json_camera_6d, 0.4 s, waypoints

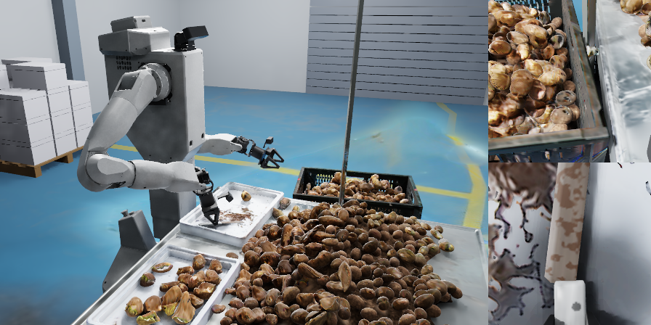R -123 249 1803, 26 89 39, 22 33 -92, 17. L 173 4 2105, 89 44 -16, -33 35 -88, 89. Camera 886, 0 -94 -34
{"right": {"position": [-0.123, 0.249, 1.803], "rotation": [0.940, -0.324, 0.106, 0.219, 0.335, -0.917], "gripper": 0.017}, "left": {"position": [0.173, 0.004, 2.105], "rotation": [0.328, -0.829, -0.453, -0.331, 0.348, -0.877], "gripper": 0.089}}

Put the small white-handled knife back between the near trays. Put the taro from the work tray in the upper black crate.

{"right": {"position": [-0.123, 0.248, 1.802], "rotation": [0.939, -0.327, 0.106, 0.219, 0.330, -0.918], "gripper": 0.043}, "left": {"position": [0.123, 0.018, 2.096], "rotation": [0.356, -0.712, -0.606, -0.564, 0.353, -0.746], "gripper": 0.079}}
